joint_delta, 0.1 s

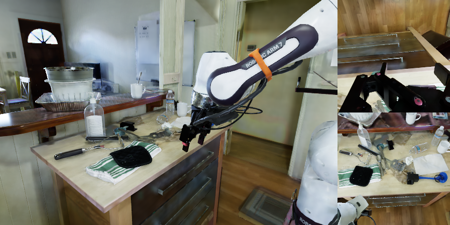R joints 4 -32 6 -159 5 138 8, 387 69 133, 16 3 -99, 4 100 3, 88. Camera 14 622 459, 64 -72 -28, -74 -67 1

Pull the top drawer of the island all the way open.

R492560435515541526445499
